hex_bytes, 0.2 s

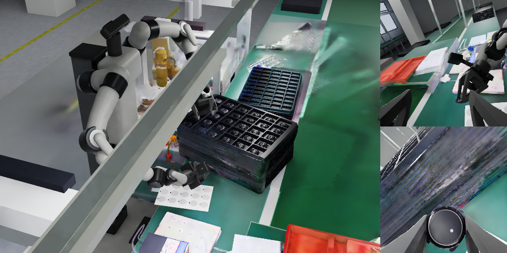R 61 1181 1409, 68 21 70, 45 64 -63, 38. L 62 1017 1570, 1 0 -100, -94 35 -1, 59. Camera 1327, 0 56 83, 100 0 0

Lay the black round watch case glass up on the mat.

7548D481B6A7745735A3180280480480080080055D
